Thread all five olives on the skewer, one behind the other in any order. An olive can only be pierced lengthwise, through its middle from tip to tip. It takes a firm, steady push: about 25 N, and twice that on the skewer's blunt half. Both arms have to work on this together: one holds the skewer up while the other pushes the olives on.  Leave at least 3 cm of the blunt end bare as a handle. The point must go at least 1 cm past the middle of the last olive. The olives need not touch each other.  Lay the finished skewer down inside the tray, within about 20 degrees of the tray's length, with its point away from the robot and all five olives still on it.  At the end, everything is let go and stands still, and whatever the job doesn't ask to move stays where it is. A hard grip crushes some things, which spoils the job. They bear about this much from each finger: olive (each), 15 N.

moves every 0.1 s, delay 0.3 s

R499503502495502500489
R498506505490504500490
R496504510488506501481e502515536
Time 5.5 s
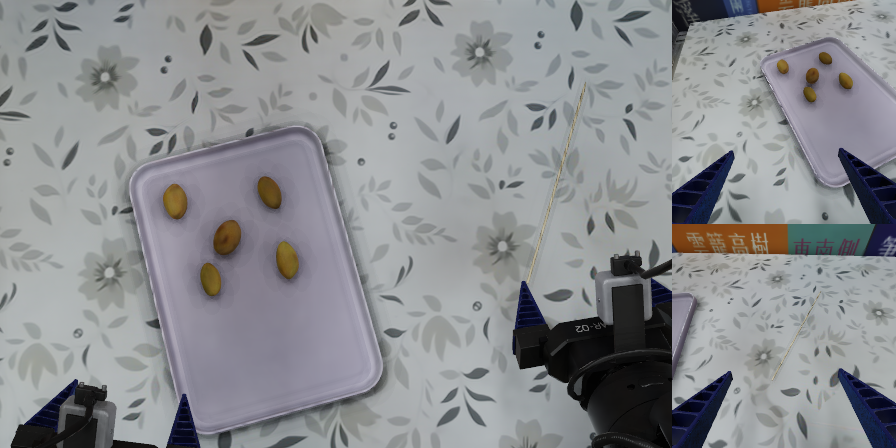C574 R559760312485556581598502517104e575718192 L450762285509559580599502487103e439699167

R497506510486507501485e508514544
R495509510485506500477
R495510510484507501484
R496510511484508501477e504505555
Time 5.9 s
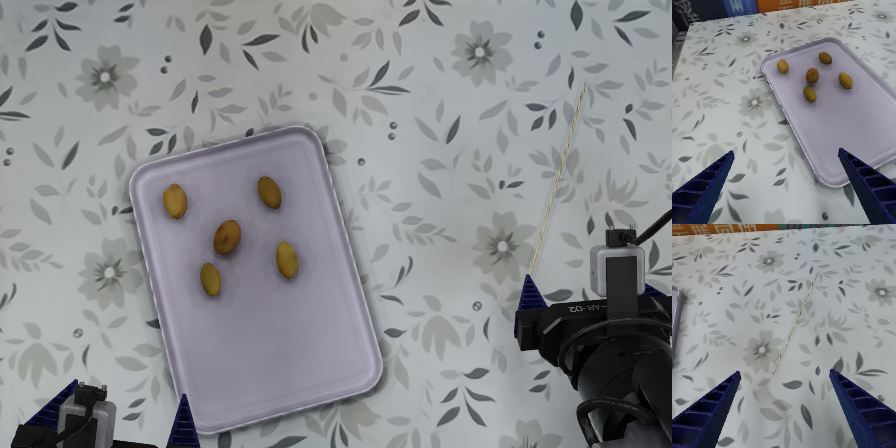C574 R558763313490569572599506509084e574722202 L450762285509559580599502487103e439699167

R497510511484508500484e510500556
R496511509483507500477
R495511508483507501484
R497511508483507501481e501490549
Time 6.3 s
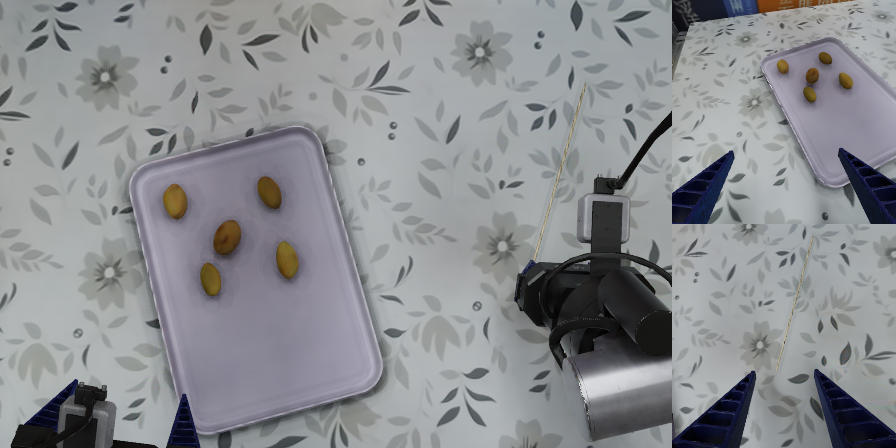C574 R557767316495582556600508497058e574726220 L450762285509559580599502487103e439699167

R497512508483508501487e505486549
R501507506490504499493
R499506503491503500500
R499508502489505500500
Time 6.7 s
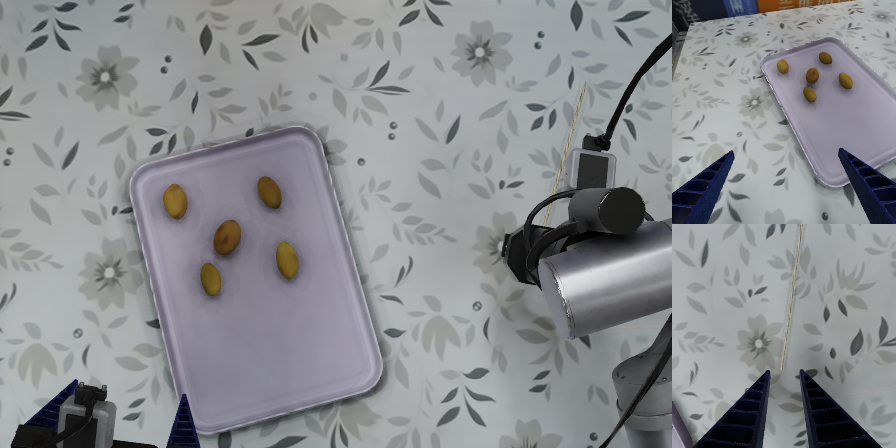C574 R555772318498594534599508485031e573724241 L450762285509559580599502487103e439699167

R498507505490505501500e507485529
R498504502494503501500e515487519
R503504502495502499500
R499506501493502500500
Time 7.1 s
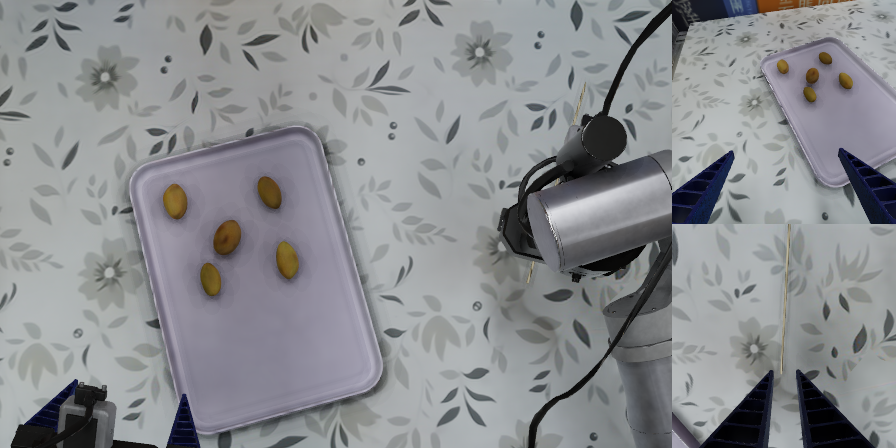C574 R554776321500599517597505475024e572719253 L450762285509559580599502487103e439699167

R499506501492503500500
R498506501492504500500e504485521
R498504501493503500500e508485518
R503502501497500499500
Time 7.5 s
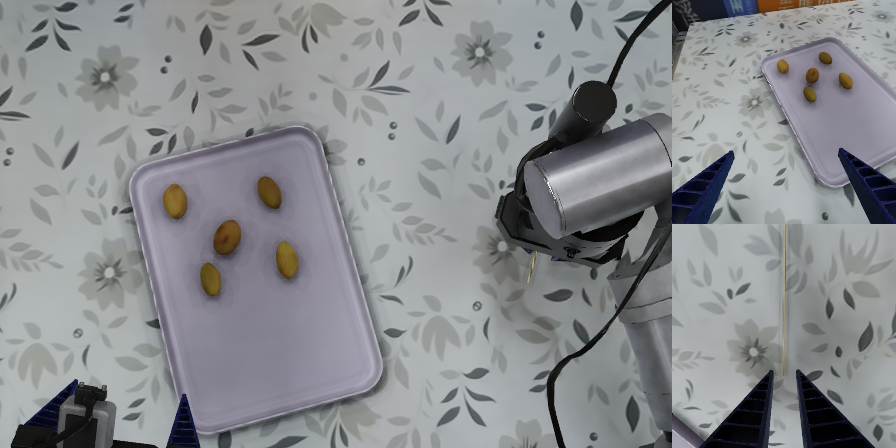C574 R554778321500600508596502471024e575715261 L450762285509559580599502487103e439699167

hold
hold
hold
hold
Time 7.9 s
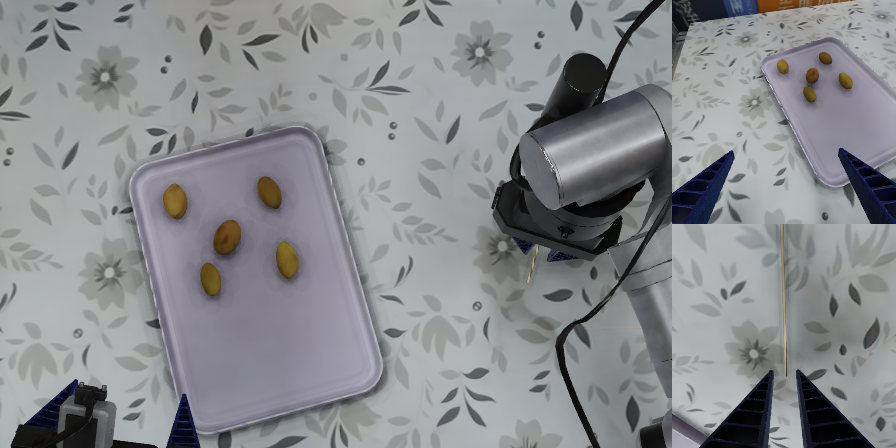C574 R554779321500600500595500468024e576710266 L450762285509559580599502487103e439699167

R501503501500500500492
R501505502500500500492
R501506501500500500495
R501506502e507495504
R501506502e508494505
R503506503
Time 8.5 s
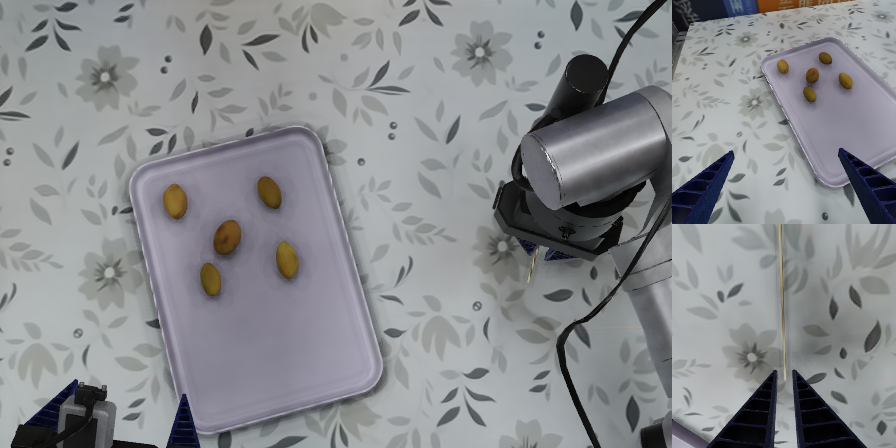C574 R554780322500600500595501468017e576710266 L450762285509559580599502487103e439699167

R500504502
R500504501
R499505501
R499504501e504496503
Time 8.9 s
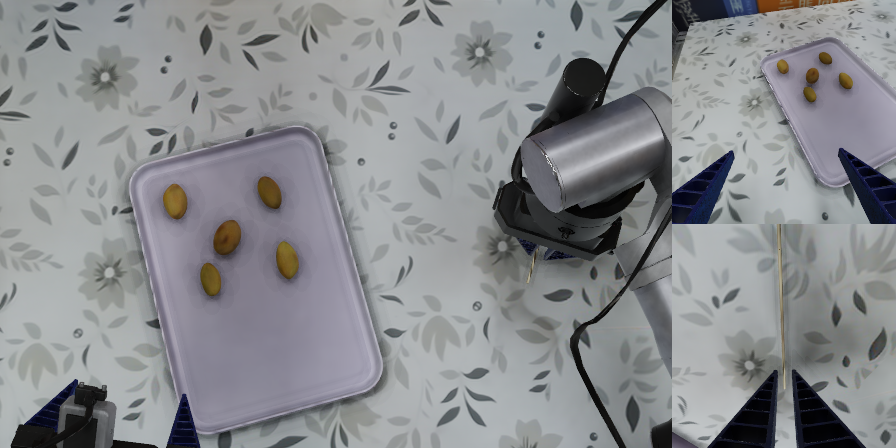C574 R555783322500600501595501468016e578709267 L450762285509559580599502487103e439699167

R500503501e505495504
R502503501
R500505500
R500505500
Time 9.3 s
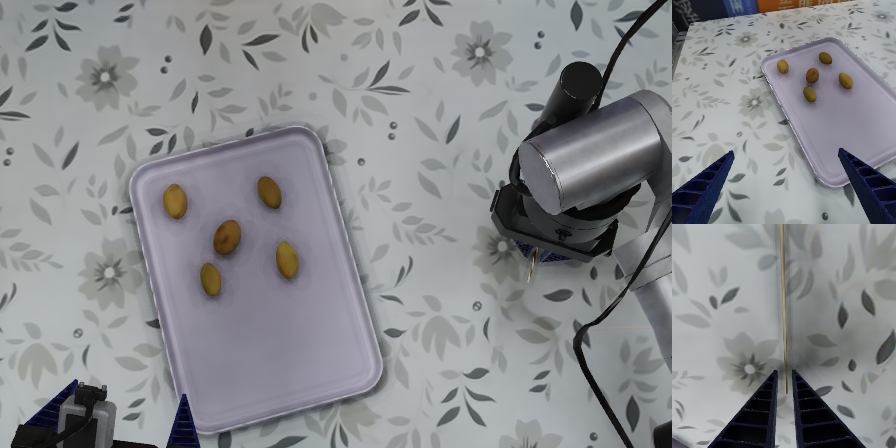C574 R554785322499600500595501469016e578708268 L450762285509559580599502487103e439699167

R500500500
hold
R500499500
R500499499
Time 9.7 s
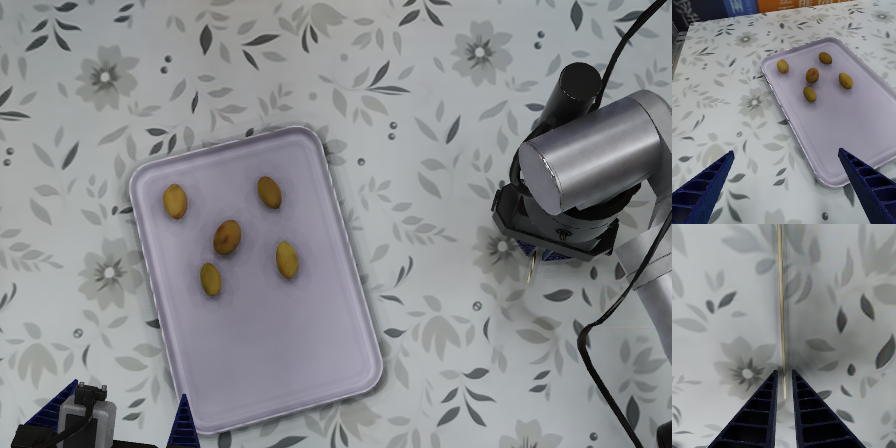C574 R555786323499600501595501469016e579708268 L450762285509559580599502487103e439699167

hold
hold
hold
hold
R500500500500500500484
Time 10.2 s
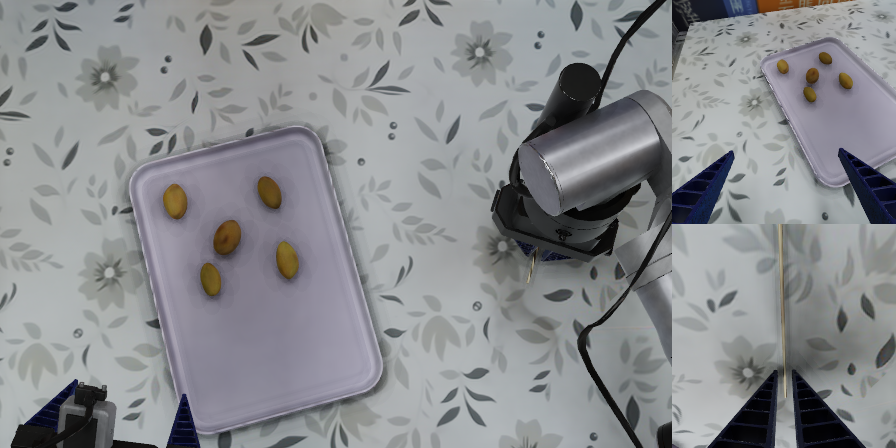C574 R554786323499600501595501469016e579708268 L450762285509559580599502487103e439699167

R500500500500500500484
hold
hold
hold
hold
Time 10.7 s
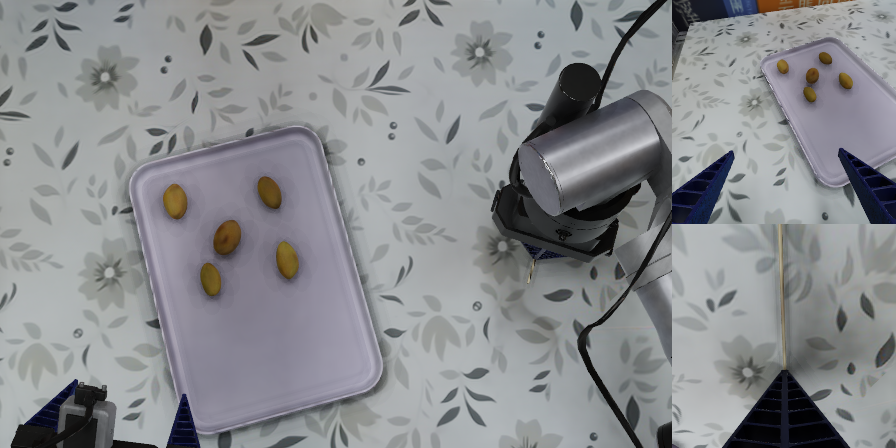C574 R554786323499600501595501469002e579708268 L450762285509559580599502487103e439699167

R500495500504498500499
R500489501507496501499
R499488500511494502499
R498489500515493502499
R497490499516492502499e529505472 Le493499501
R496489499516491502499e528502472 Le492499501
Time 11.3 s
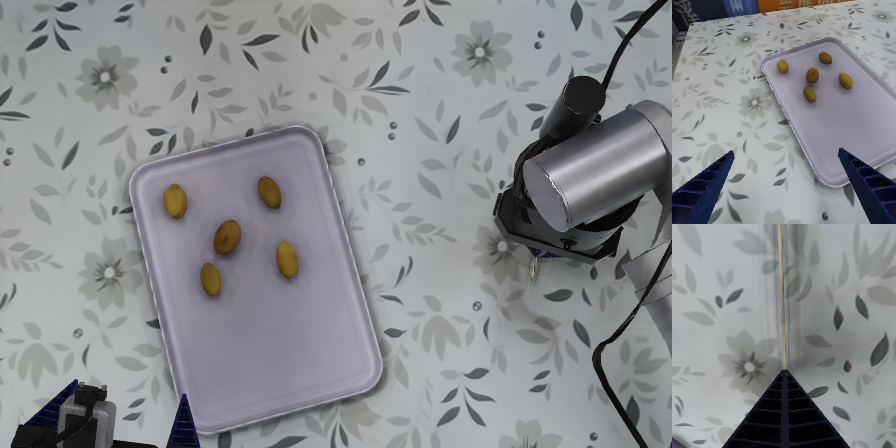C574 R555784323499600506596503471002e582709265 L450762285509559580599502487103e439699167

R495490497517490502499 L501499514500501500489
R494490496517490502499 L499498528500500500489
R494491495515491502499 L503498535501499500479
R494492495513493502499 L508500535501499500484
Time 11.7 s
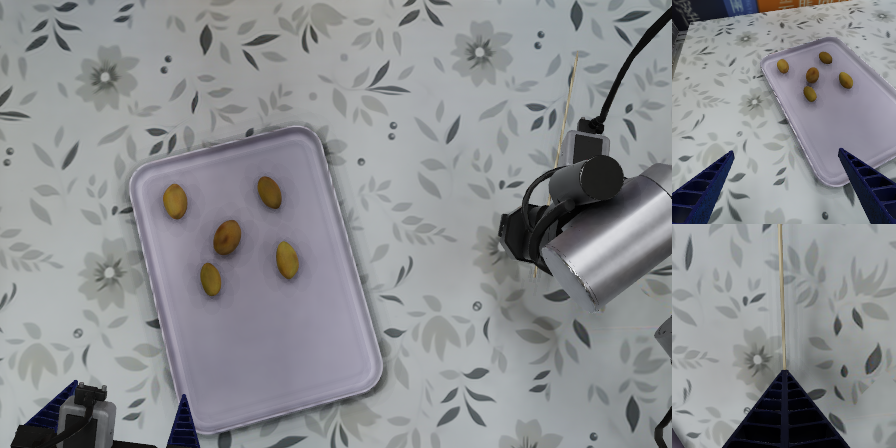C574 R554778323494595531598511485002e593712252 L450762286510559580599502487101e437701168

R495495495510495502499 L508501528500500500491e494521527
R495496496510494501499 L512503525495501500483e487522535
R495495496512493501499 L518506525491503500484
R495496495510494502499 L518501525493502500491
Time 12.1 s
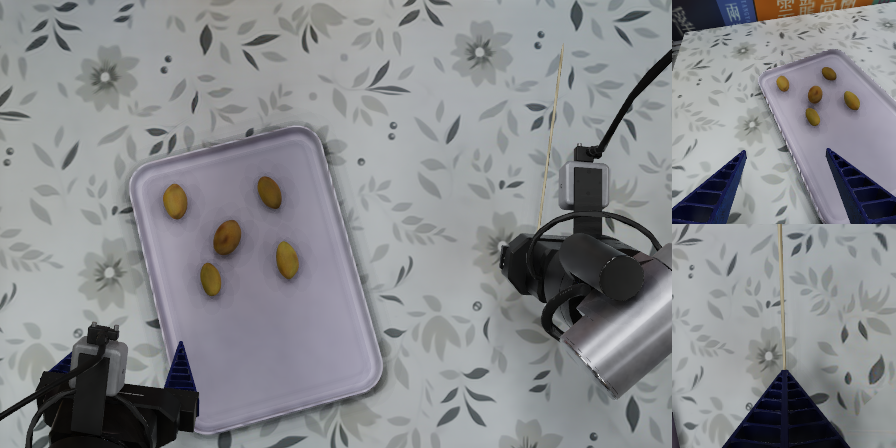C574 R553775322488587548599515498002e599713241 L452762297509559580599502487079e438710177

R495497494510494502499 L519504521491500500484
R494495495512493501499 L523507520488499500485e498518556
R494498493509495501499 L521504519490499501491e492512552
R493498494511494501499 L520505518491496503487
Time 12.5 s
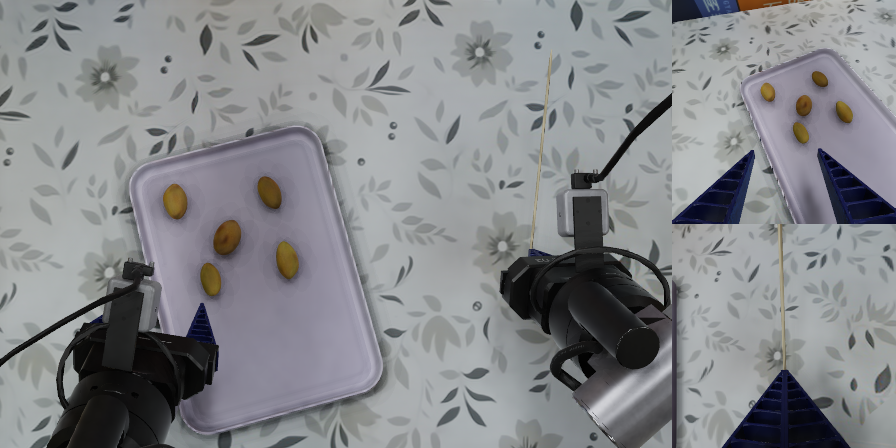C574 R551773321482579559598516508002e603713231 L459763307512566574599501483063e436720193

R492497494514492502499 L524509516488491502488
R495500492509495502499 L519505512492493500493e507503541
R497501493510495501499 L515506510493492501500e502499538
R493499494514492501499 L515511510490488503500
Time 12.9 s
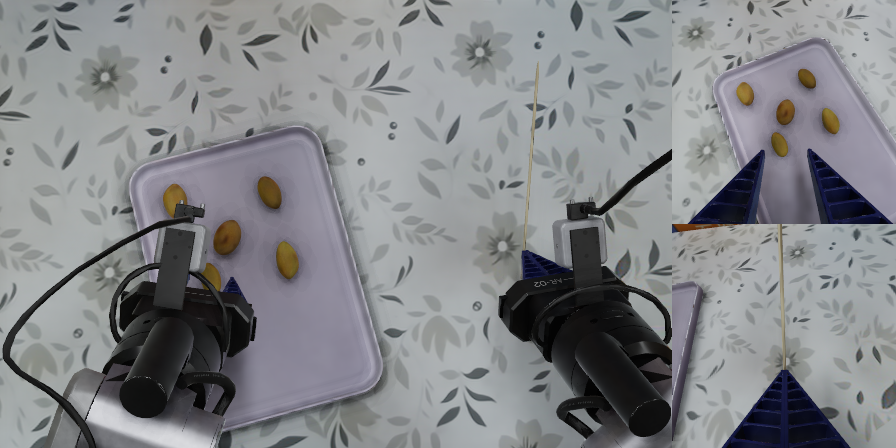C574 R548771319474565572596515522002e605712220 L470767314509580560599499487041e439726215

R497504493508496501499 L514504509494492502500
R496504493508496501499e492502483 L509505506495491502500e505495527
R494500495512494501499 L509509506494487502500e505494530
R498504494508496501499 L508506507495491502500
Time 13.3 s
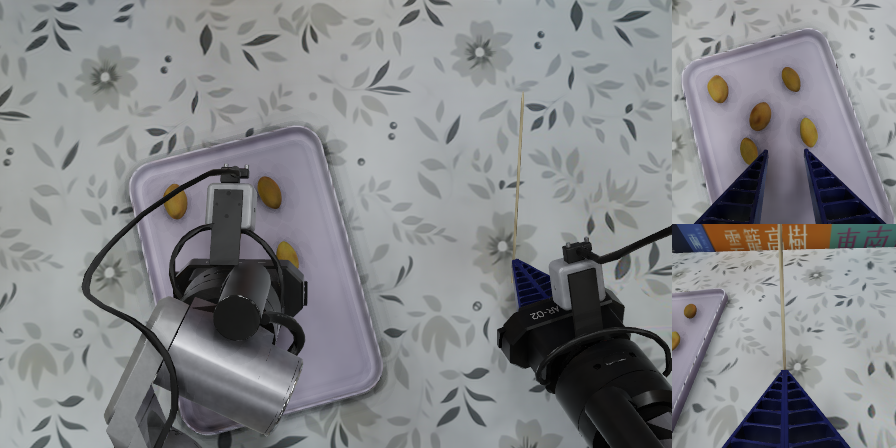C574 R546770317466551579594512533002e604711210 L479770318503587550600498498037e447727231

R499504496507496501499 L504507505496491501500
R498503497508496501499 L502508504496490501500e501494519
R499505496507497500499 L501507504497491501500e496493521
R499504497506498500499 L497505505498493503500
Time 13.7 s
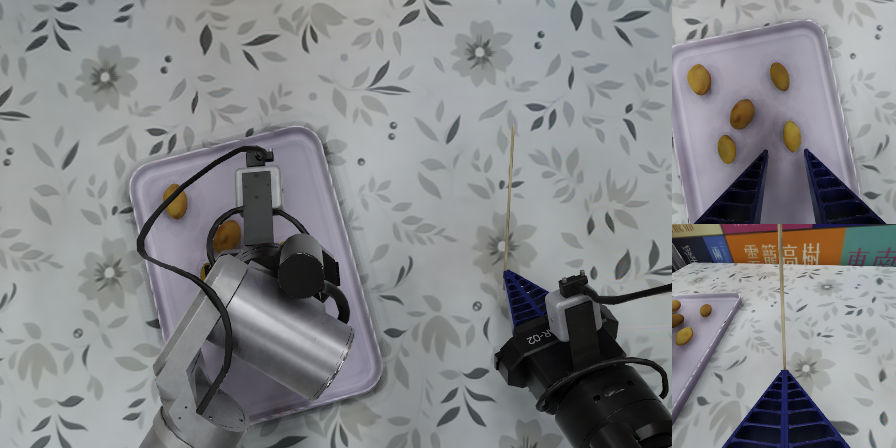C574 R543770315460541582591509540002e602711205 L485772319498590543600499508037e451725240

R499503498504498500499 L497505503498494502500
R500502499 L497503503500495501500e492495512
R500502500505497500499 L494501503501496501500e485494513
R498504499509495501499 L492499505501498503500
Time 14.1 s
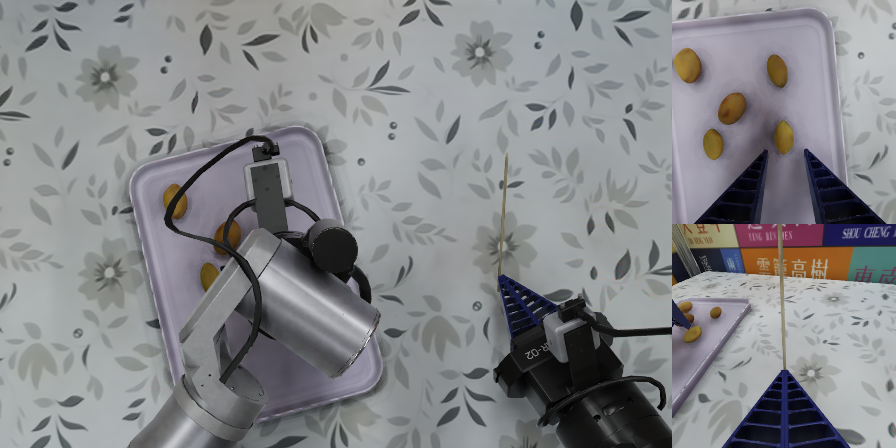C574 R542771314455531584589505546002e598713202 L488775319494593536598500518037e452723247

R499507499509496501499 L494499504501498502500
R500506500507497501499 L493499503502498501500e486495509
R501503501504499500499 L493500503502498501500e486495509
L495498505
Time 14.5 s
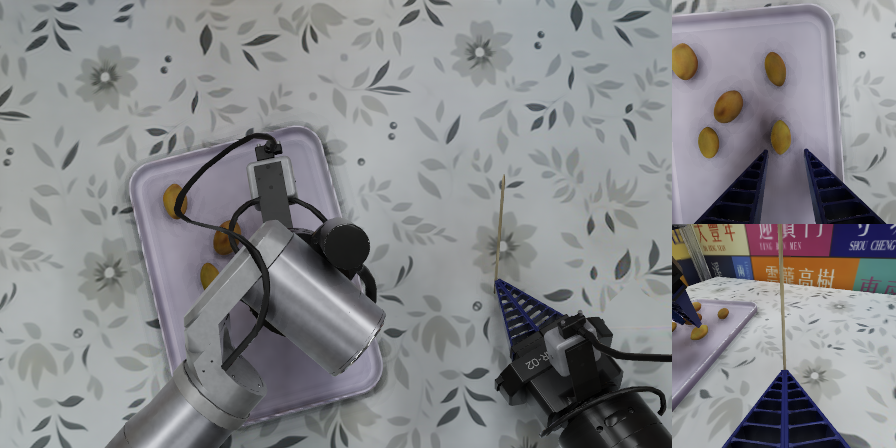C574 R541772313450523584586502551002e596714202 L488776319493594535598500520037e450721250

hold
hold
hold
hold
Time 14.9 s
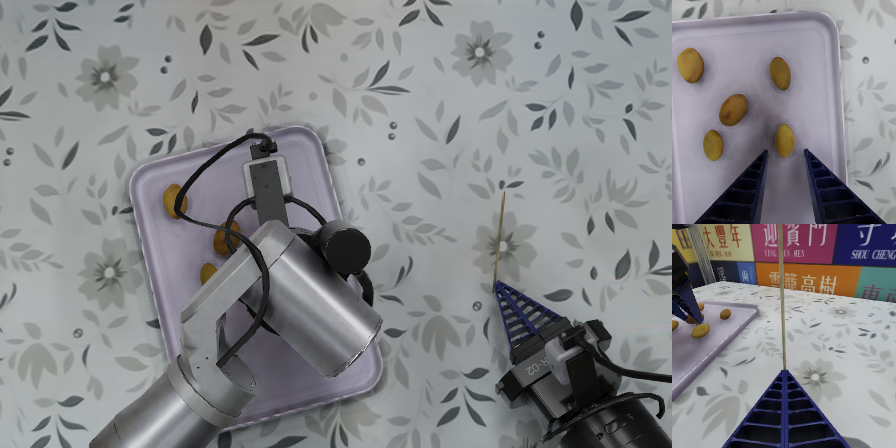C574 R541773313449519584585500552002e594715203 L487776320492593536598500521037e448720252

L499503501
L499505502
L499506502
L499506502e488493511
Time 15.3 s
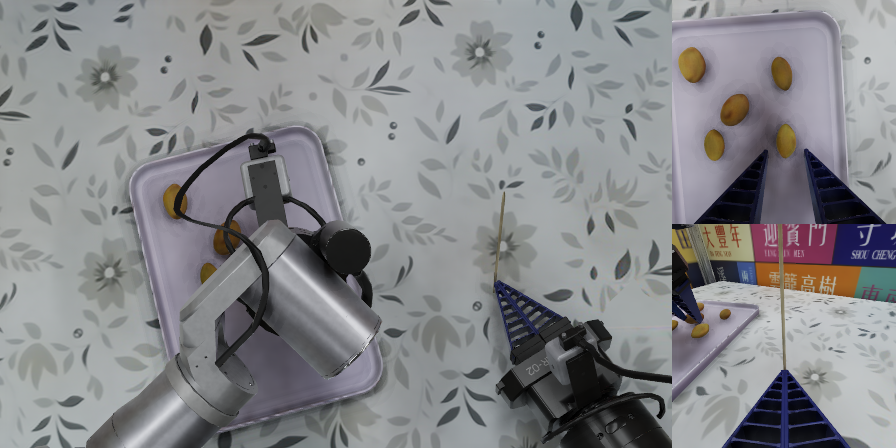C574 R541773313449519584585500552002e594715203 L487776320492593536598500522037e447720253

L499506502e486491513
L497505504
L499504501
L498504501
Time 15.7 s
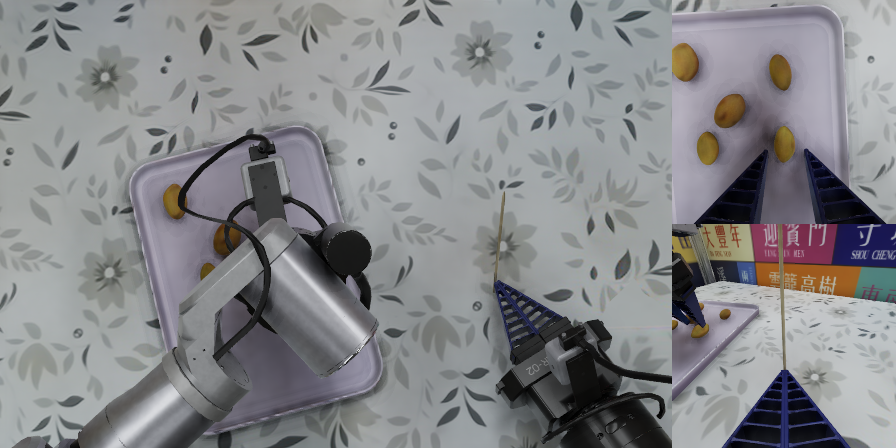C574 R541773313449519584585500552002e594715203 L487778320492593536598499522037e445719254

L499505502e493494508
L498506503e492493510
L498504504
L499505501
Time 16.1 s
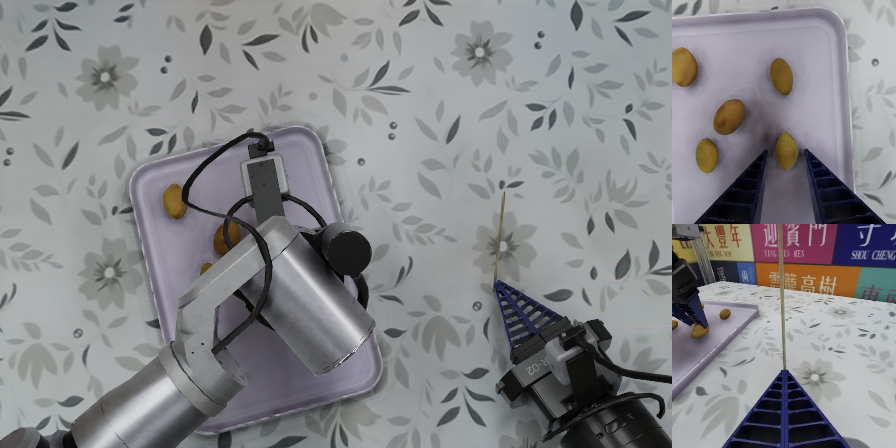C574 R541773313449518584585499552002e594715203 L486780322492593536598500522037e444718256

L500506500
L500505500
L500505499e495496505
L500506498e494495505
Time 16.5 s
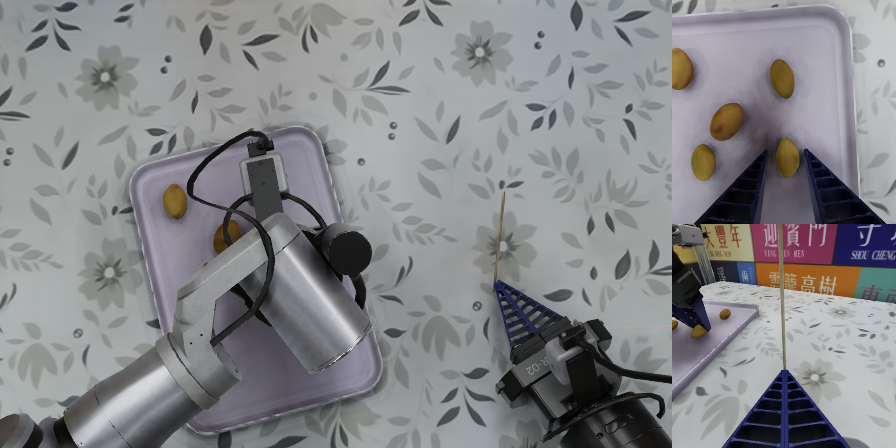C574 R541773313449518584585499552002e594715203 L486782323492593536598500521037e442716258

L497504499
L498504497
L498504497
L499504497
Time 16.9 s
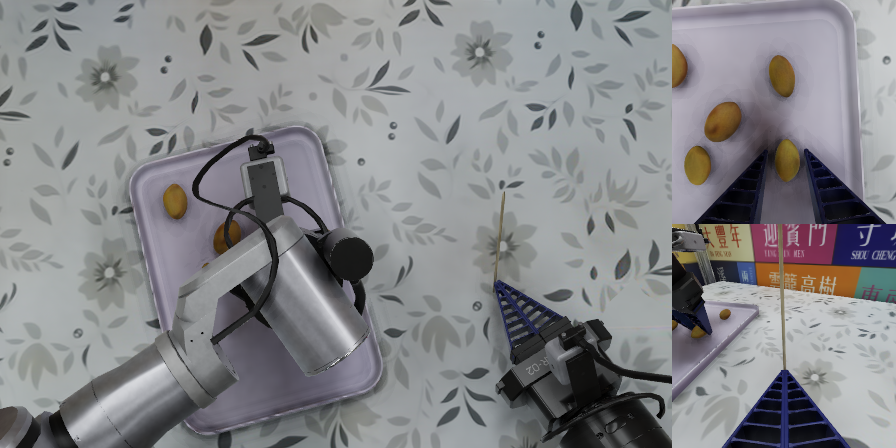C574 R541773313449518584585499552002e594715203 L486784323492593536598500522037e441715259

L500500500
hold
hold
hold
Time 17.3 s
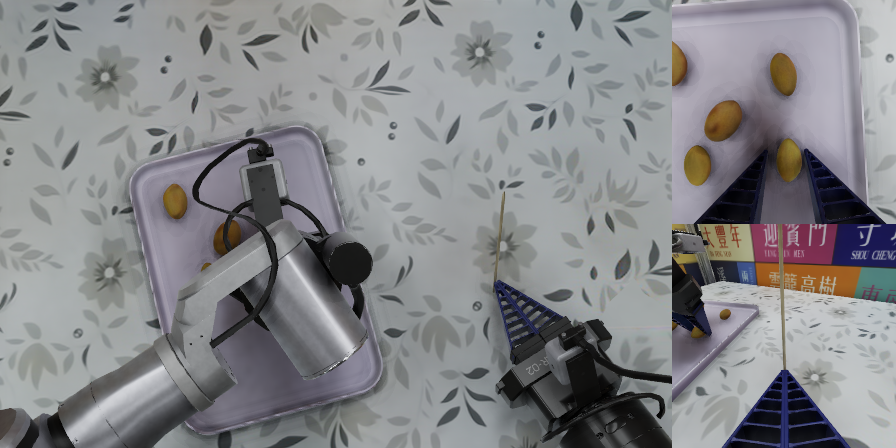C574 R541773313449518584585499552002e594715203 L486785322492593537598500521037e440715259

L499501499500500500495
L500501499500500500495
L500500500500500500490
L500500500500500500490
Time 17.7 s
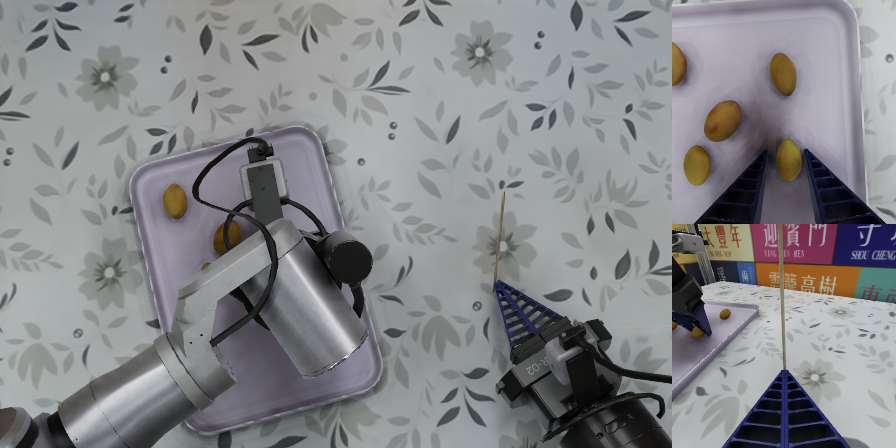C574 R541773313449518584585499552002e594715203 L486785322492593536598500521037e440715259

L500500500500500500490
L500500500500500500490
L500500500500500500490
L500500500500500500495
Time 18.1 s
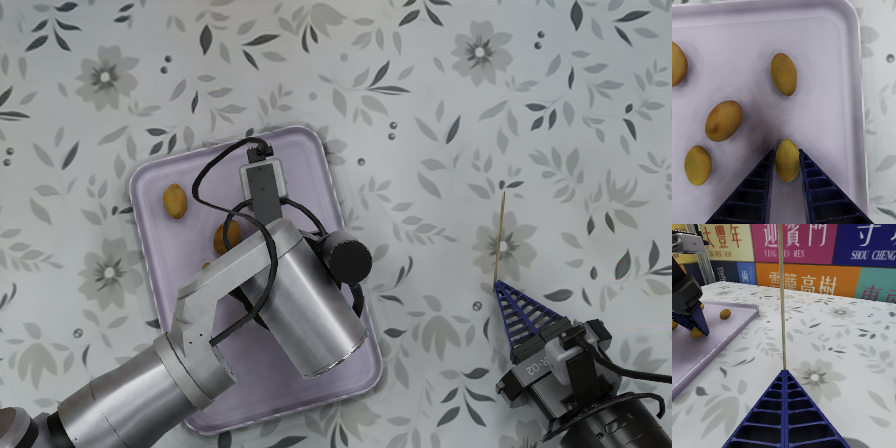C574 R541773313449518584585499552002e594715203 L486785322492593536598500522024e440715259

L500500500500500500495
L500500500500500500495
L500500500500500500505
hold
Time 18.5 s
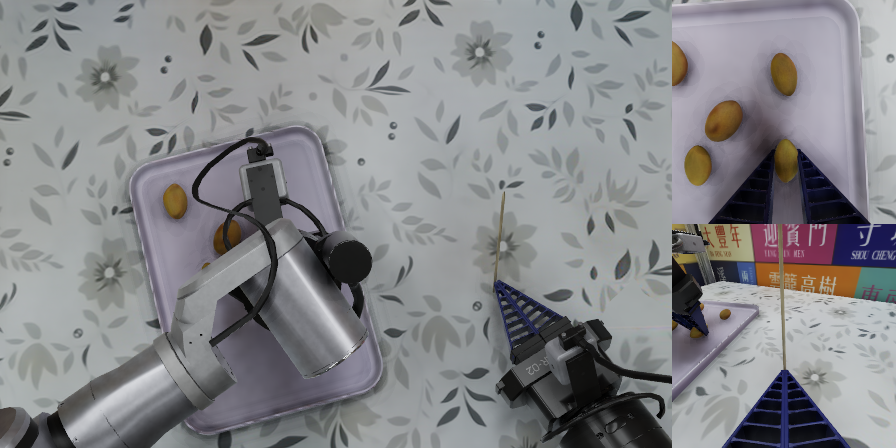C574 R541773313449518584585499552002e594715203 L486785322492593536598500522022e440715259

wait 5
L506491503
L511482507
L519469513503502498500
L522461515505503497500
L521464513510506494500
L518470511514509491500e478498497
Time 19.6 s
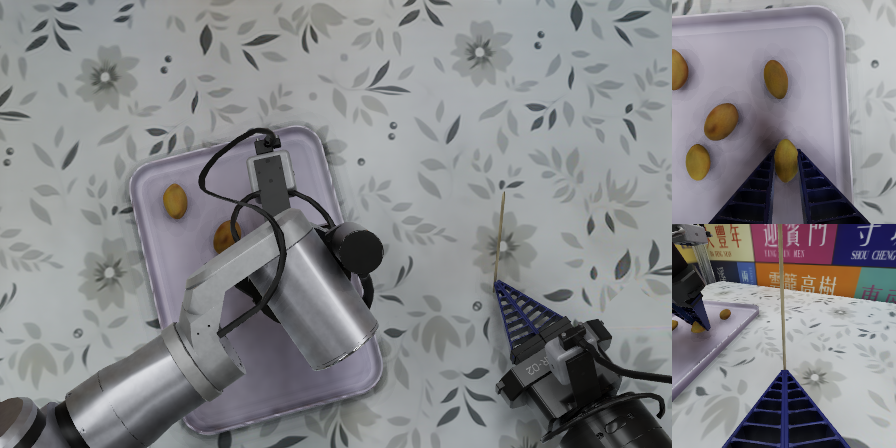C574 R541773313449518584585499552002e594715203 L488780324492593536598500521022e441714261

L513474507514510491500e472499491
L515472507515510491500
L515473506515510491500
L514474505514510491500
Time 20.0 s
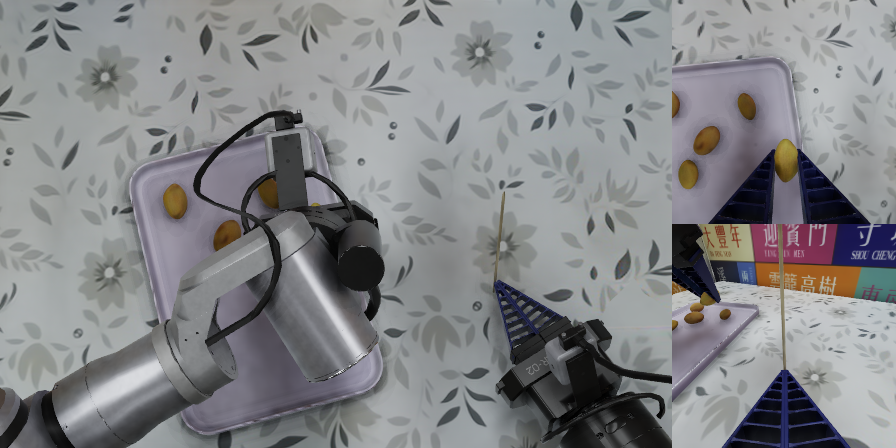C574 R541773313449518584585499552002e594715203 L495768329502588548599490513022e439712263

L514473505515510491500
L514472505515510491500
L514473503514510491500
L513473504514510491500
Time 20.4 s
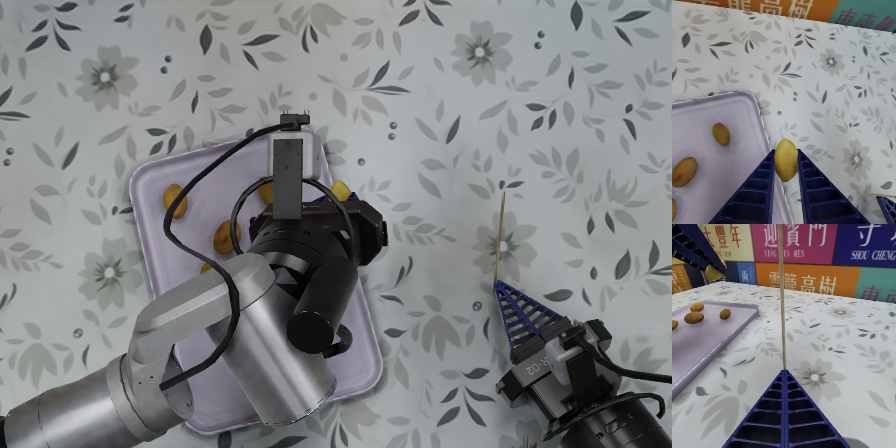C574 R541773313449518584585499552002e594715203 L502755332524572565596474493022e428713257

L513473504515510491500
L513473504515509491500e491504482
L514474502514509491500e494504483
L513474503514509491500
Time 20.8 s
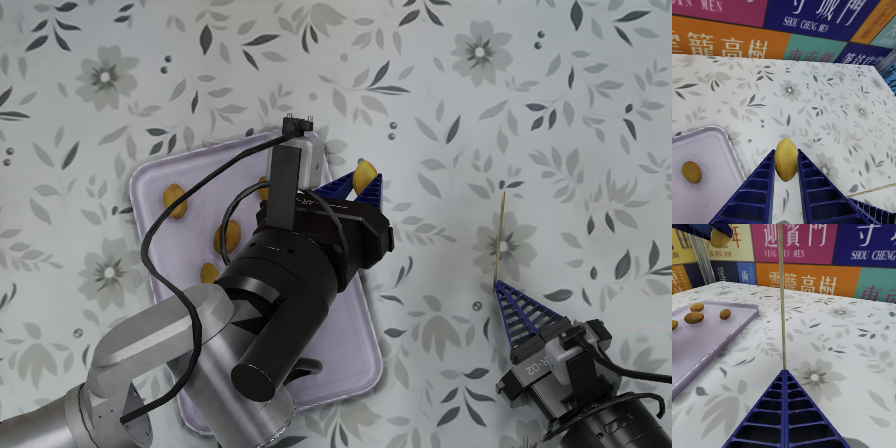C574 R541773313449518584585499552002e594715203 L508744334543552573589465472022e421712251

L512475503515509491500
L512476502515509491500
L513477500514509492500
L514476500514509492500
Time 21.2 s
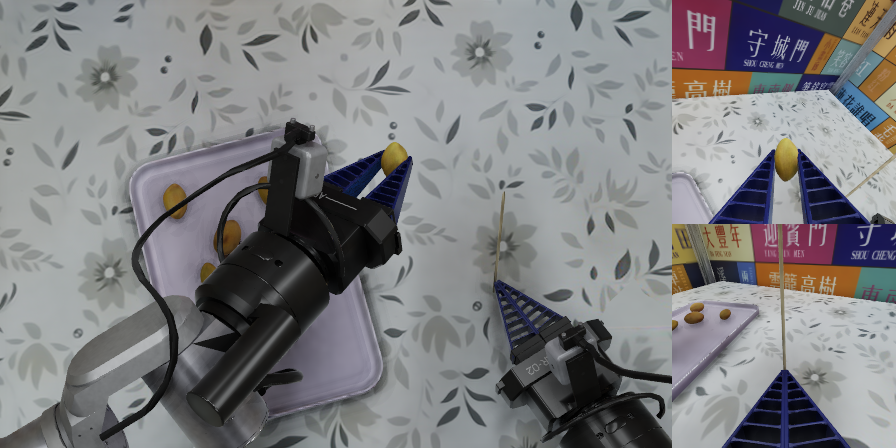C574 R541773313449518584585499552002e594715203 L515732335560528575578460452022e418713246

L516476498514509491500
L516477497514509491500
L516478495515509491500
L517479494515508491500
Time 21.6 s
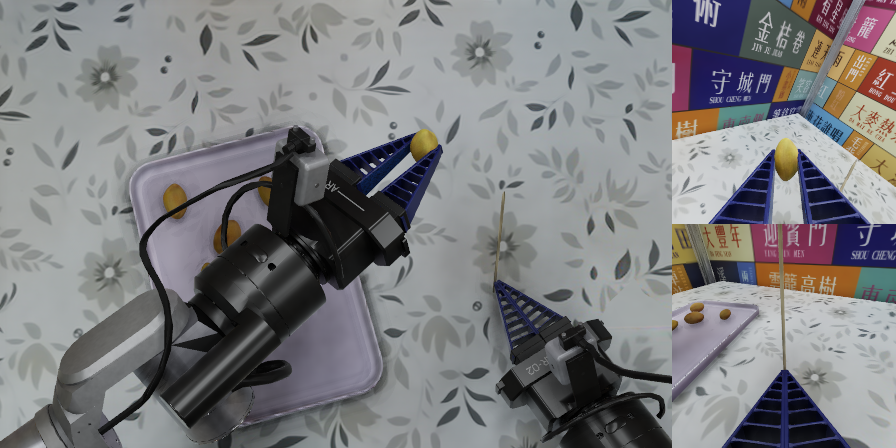C574 R541773313449518584585499552002e594715203 L522722334573504568565463433022e419715244

L518482491514508491500
L519484489514509491500
L514493491510506494500
L509500494506503497500
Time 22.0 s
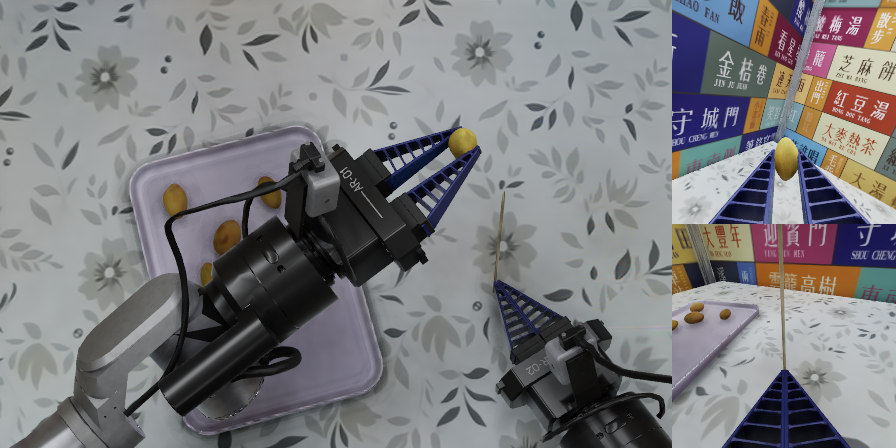C574 R541773313449518584585499552002e594715203 L529713330580479556549471418022e425718244

L506502495504502498500
L505501496504501498500
L504500497503501499500
L504500497503501499500
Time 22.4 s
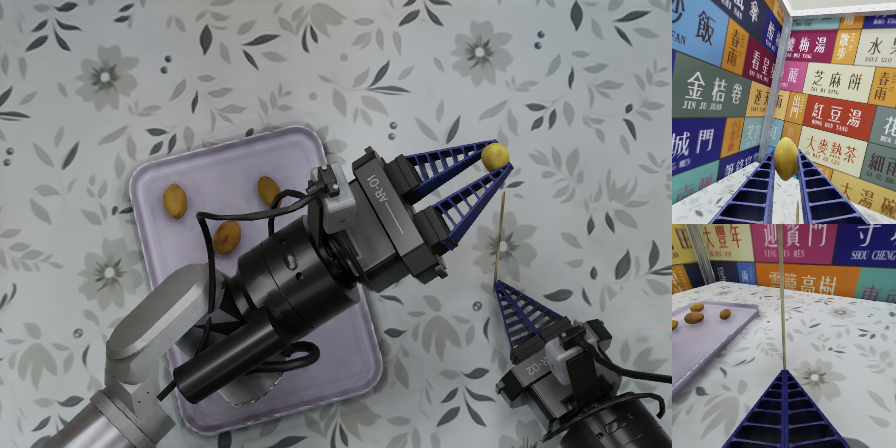C574 R541773313449518584585499552002e594715203 L535710326582466546540478411022e432720245

L504500496503502498500
L505501496503502498500
L503501498
hold
